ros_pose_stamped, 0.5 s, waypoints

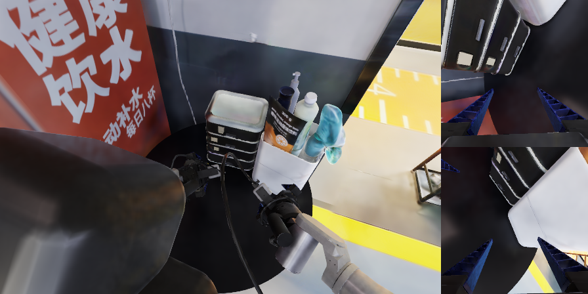R 439 -204 151, 67 34 -66, 72 -50 48, 99. L 464 75 109, 72 -7 -69, -62 -51 -60, 99. Camera 55 -162 895, 56 22 -80, 37 -93 0
right_pose: {position: {x: 0.4394, y: -0.2037, z: 0.1514}, orientation: {x: 0.764, y: 0.496, z: 0.409, w: 0.046}}
right_gripper: {position: 0.0995}
left_pose: {position: {x: 0.4641, y: 0.0748, z: 0.1092}, orientation: {x: -0.792, y: 0.469, z: -0.355, w: 0.167}}
left_gripper: {position: 0.0988}

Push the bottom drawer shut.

right_pose: {position: {x: 0.4394, y: -0.2038, z: 0.1514}, orientation: {x: 0.764, y: 0.497, z: 0.409, w: 0.047}}
right_gripper: {position: 0.1004}
left_pose: {position: {x: 0.4585, y: 0.0768, z: 0.1111}, orientation: {x: -0.793, y: 0.467, z: -0.354, w: 0.165}}
left_gripper: {position: 0.1004}
